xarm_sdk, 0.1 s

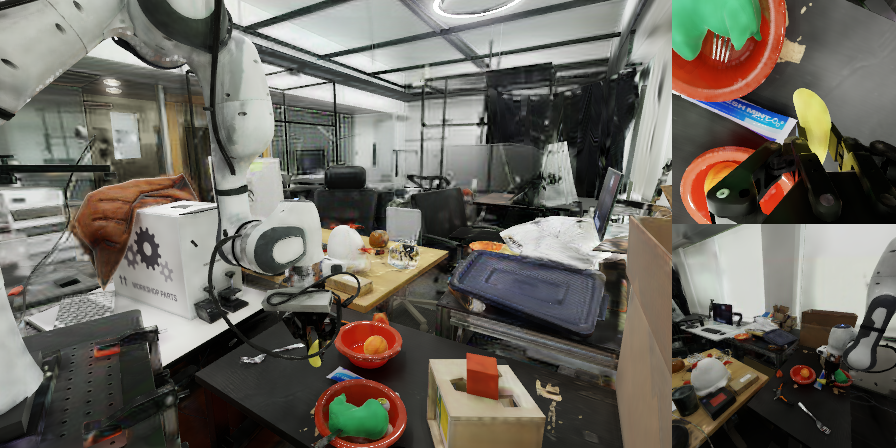R 514 13 97, 6 -5 -100, -64 77 -8, 25. Camera 164 -550 536, 58 79 -22, 80 -59 -2
arm.set_servo_cartesian([513.9, 13.4, 96.8, -175.3, 0.9, -140.1])
arm.set_gripper_position(242)

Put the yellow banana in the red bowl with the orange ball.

arm.set_servo_cartesian([558.5, 27.3, 101.0, -177.8, 0.0, -144.1])
arm.set_gripper_position(0)
